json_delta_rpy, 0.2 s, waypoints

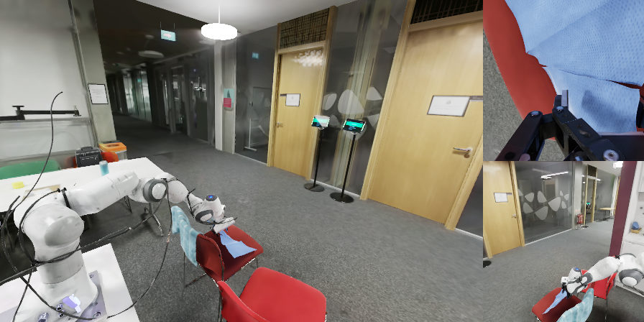R 771 137 605, 30 9 -95, -94 19 -28, 62. Camera 97 -784 1495, 64 71 -30, 75 -66 3

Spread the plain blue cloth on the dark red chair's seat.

{"arm": {"position": {"x": -5.1, "y": 2.1, "z": -13.8}, "rotation": {"roll": 0.4, "pitch": 2.6, "yaw": 3.7}, "grip": 0.80}}
